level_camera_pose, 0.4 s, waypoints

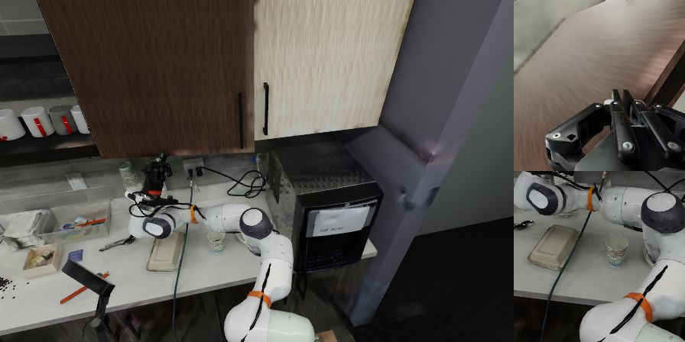R -359 613 907, 36 -84 40, 54 54 65, 10. Camera 1235, 0 60 80, 100 0 0
R410653477536416540554554565010

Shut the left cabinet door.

R409653487533416543552555566010
